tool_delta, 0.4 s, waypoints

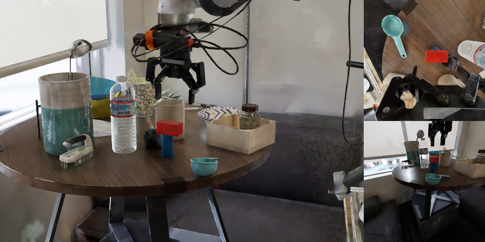R -20 321 1313, -2 100 1, -90 -3 43, 88. Camera 461, 0 27 96, 100 1 0

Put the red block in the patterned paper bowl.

R513509502503500500501
